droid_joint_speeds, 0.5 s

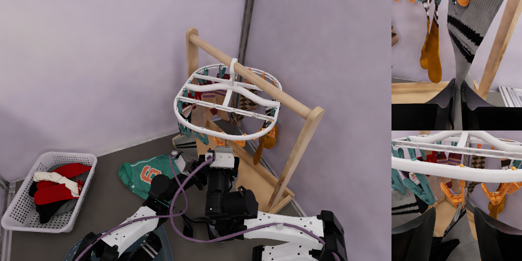R joints 54 60 50 66 76 -57, 269 -244 423, 87 -46 17, -47 -88 4, 50. L joints -55 124 92 53 28 -18, 294 -251 304, 10 -95 31, -99 -6 14, 4. Camera -121 -16 1013, 62 -24 -74, -38 -93 -1

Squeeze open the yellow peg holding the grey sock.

[-0.19, -0.03, 0.07, -0.52, -0.13, 0.42, 0.42, 0.00, 0.00, 0.00, 0.00, 0.00, 0.00, 1.00]
